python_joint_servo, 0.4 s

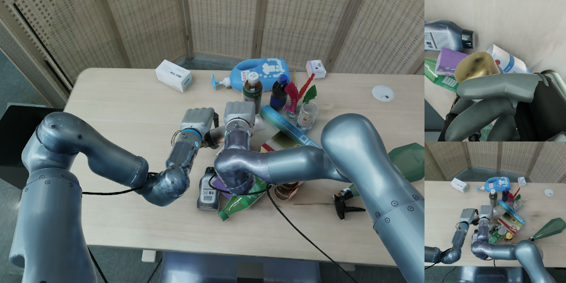R joints 96 -110 29 -66 20 73 -68, 471 59 144, 0 52 -85, 100 7 4, 65, tips -45 81 123, -60 136 133, -60 81 85, -70 68 75, -75 71 47. L joints -66 -87 -15 -100 9 72 39, 449 99 140, 4 -45 -89, 100 8 0, 47, tips -11 88 123, 3 131 139, 8 93 80, 28 73 79, 49 83 86. Camera 26 26 850, 50 10 -86, 9 -99 -6
right.servo_j([1.678, -1.924, 0.499, -1.152, 0.341, 1.272, -1.186])
right.gripper.move(0.065)
right.move_thumb(-0.045, 0.081, 0.123)
right.move_index(-0.060, 0.136, 0.133)
right.move_middle(-0.060, 0.081, 0.085)
right.move_ring(-0.070, 0.068, 0.075)
right.move_little(-0.075, 0.071, 0.047)
left.servo_j([-1.155, -1.525, -0.260, -1.746, 0.150, 1.253, 0.682])
left.gripper.move(0.047)
left.move_thumb(-0.011, 0.088, 0.123)
left.move_index(0.003, 0.131, 0.139)
left.move_middle(0.008, 0.093, 0.080)
left.move_ring(0.028, 0.073, 0.079)
left.move_little(0.049, 0.083, 0.086)

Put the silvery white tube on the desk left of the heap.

right.servo_j([1.651, -1.834, 0.505, -1.281, 0.361, 1.314, -1.196])
right.gripper.move(0.072)
right.move_thumb(-0.045, 0.082, 0.122)
left.gripper.move(0.030)
left.move_index(0.003, 0.130, 0.139)
